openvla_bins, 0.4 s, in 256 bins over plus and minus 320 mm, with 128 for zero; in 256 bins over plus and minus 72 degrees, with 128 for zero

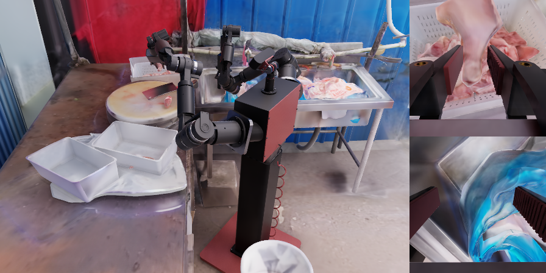R 118 -321 2298, 1 84 55, 56 -46 69, 86. L -262 -415 2134, 2 14 99, 100 3 -2, 31. Camera 1002, 0 -83 -56

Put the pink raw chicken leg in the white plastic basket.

128 128 128 128 128 128 255 118 140 152 131 126 126 0
